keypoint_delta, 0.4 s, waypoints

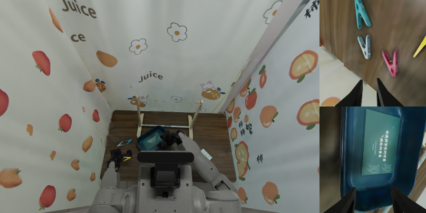R 15 1192 364, -44 88 17, -58 -42 69, 45. L -318 1211 278, -14 82 56, 21 58 -79, 18. Camera 1304, -1 88 47, 100 1 0

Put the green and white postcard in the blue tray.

R636540457516504522511495525 L500500500501502497499497504
